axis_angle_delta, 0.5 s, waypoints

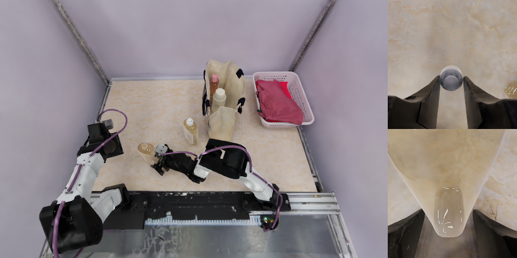R 199 192 24, 37 91 -18, 93 -38 0, 71. L 224 367 82, 52 20 -83, 30 -95 -4, 30. Camera -111 -22 854, 50 3 -86, 0 -100 -3

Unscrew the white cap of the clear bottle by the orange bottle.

right position: -2.4 -6.0 3.7; rotation: 0.94 -0.34 0.01 6.3; gripper: 8.5
left position: 0.9 -0.3 -5.0; rotation: -0.28 -0.63 -0.73 4.2; gripper: 0.0
